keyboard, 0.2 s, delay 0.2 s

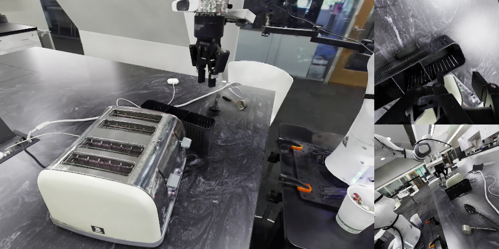R 63 229 551, 4 100 -8, 55 -9 -83, 43. Camera 464, 2 57 82, 100 -4 0

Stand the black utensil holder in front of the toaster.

> a10 f18 w1 i1 q7 j1 x1
